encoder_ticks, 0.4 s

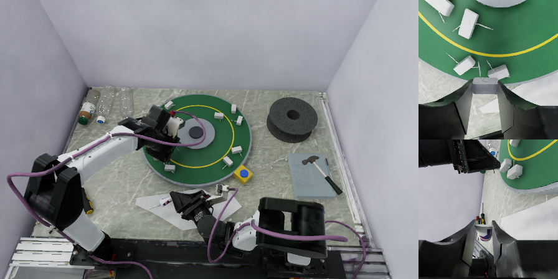R joints 80 102 25 69 48 75, 169 71 115, 85 53 -9, 12 -35 -93, 26. L joints -28 97 71 -42 0 1, 320 136 93, 34 -19 -92, -49 -87 -1, 38. Camera -104 -44 867, 54 2 -84, 3 -100 0
2963,3210,2333,2833,2594,2904,26,1731,3153,2861,1573,2050,2063,38

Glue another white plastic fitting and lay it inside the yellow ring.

2963,3210,2333,2833,2594,2904,20,1693,3278,2988,1583,2034,2004,0
